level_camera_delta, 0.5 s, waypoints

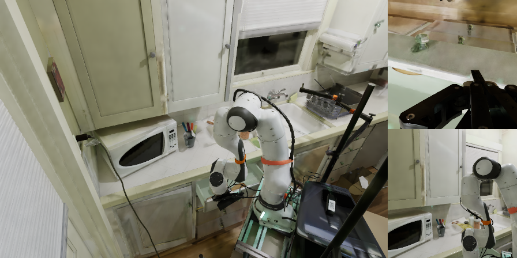R 177 1159 835, 19 91 36, -87 32 -37, 0. Camera 1095, 0 60 80, 100 0 0

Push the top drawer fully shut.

R489556529497498504500
